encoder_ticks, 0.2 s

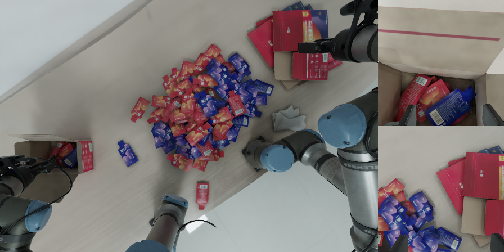R joints -103 -56 -106 -83 84 15, 294 -541 439, 40 -22 -89, -49 -87 0, 88. L joints -54 -94 -104 -58 73 65, 581 456 243, 37 -14 -92, -52 -85 -8, 74. Camera 302 -66 999, 4 -3 -100, -60 -80 0
878,1415,837,1105,3002,2216,88,1429,975,865,1385,2875,2790,74

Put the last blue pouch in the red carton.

878,1415,837,1105,3002,2216,88,1367,1093,711,1417,2924,2634,74
